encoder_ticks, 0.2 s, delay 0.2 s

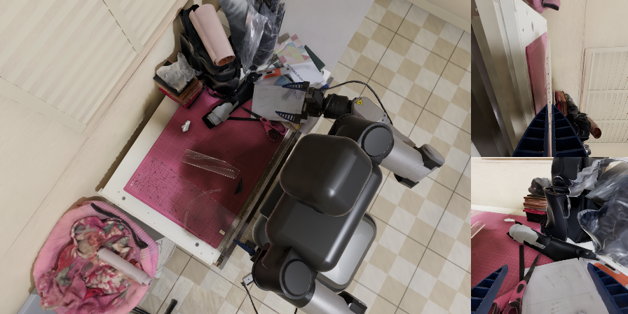R joints 58 -18 -24 -135 61 -36 2, 244 -313 125, 93 27 -26, 28 -96 1, 102. L joints 65 14 -14 -100 -2 -60 -3, 112 236 28, 100 -5 -3, 3 -1 100, 3. Camera 182 133 1205, 9 -15 -99, -85 -52 0
2703,1841,1777,507,2743,1640,2072,102,2790,2210,1891,909,2025,1364,2019,3

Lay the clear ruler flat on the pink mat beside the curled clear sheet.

2703,1841,1777,507,2743,1640,2072,102,2773,2226,1837,914,2090,1356,2087,0
